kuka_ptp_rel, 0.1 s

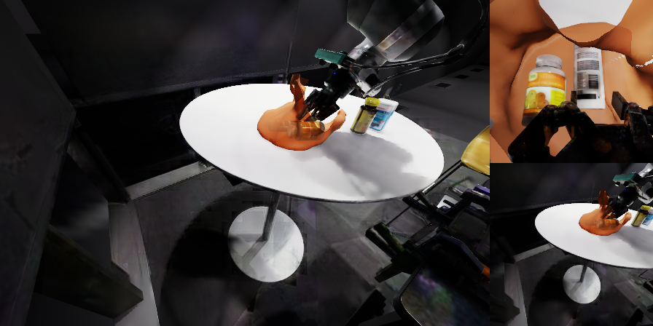R joints -13 26 13 -121 62 147 65, 619 77 33, 28 53 -80, 88 -48 -1, 53. Camera 288 515 259, 65 -44 -62, -53 -85 4

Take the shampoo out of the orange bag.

PTP_REL {A1 0.05, A2 0.01, A3 -0.05, A4 0.00, A5 0.03, A6 -0.01, A7 -0.04}
GRIP(53.9)
